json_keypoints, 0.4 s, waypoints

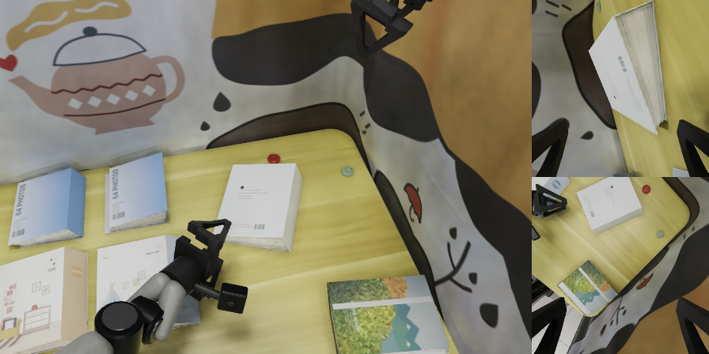R 479 -176 464, 17 17 -97, 70 -72 0, 89. L 456 55 75, 66 -66 -37, -26 26 -93, 89. Camera 31 66 791, 61 -13 -78, -21 -98 0
{"right": {"points": [458.2, -195.5, 581.0, 441.2, -136.6, 464.4, 516.8, -214.5, 464.6]}, "left": {"points": [377.7, 134.0, 120.1, 441.9, 69.7, 24.8, 470.7, 40.9, 125.6]}}

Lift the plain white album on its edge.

{"right": {"points": [458.0, -195.6, 580.8, 440.6, -136.2, 464.3, 516.9, -215.1, 464.4]}, "left": {"points": [407.0, 138.4, 134.9, 474.1, 95.9, 29.5, 510.7, 57.2, 125.7]}}
